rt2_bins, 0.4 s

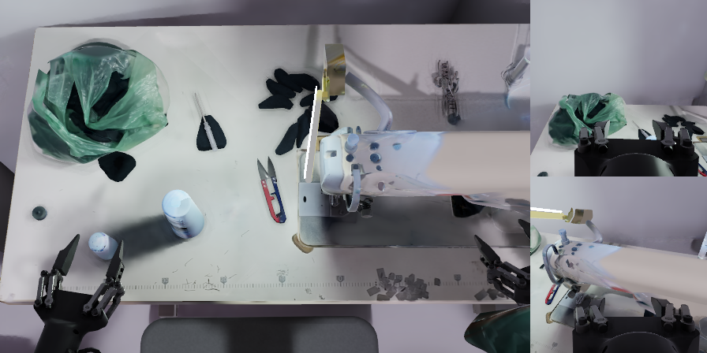R 318 -342 236, 76 27 -58, 32 -95 -2, 69. L 308 209 235, 94 -19 -29, -17 -98 11, 63. Camera 110 -16 1091, 32 0 -95, -1 -100 0

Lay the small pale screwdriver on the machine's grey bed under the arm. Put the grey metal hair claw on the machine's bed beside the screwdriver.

0 166 111 135 141 134 150 127 149 149 125 102 150 127 175
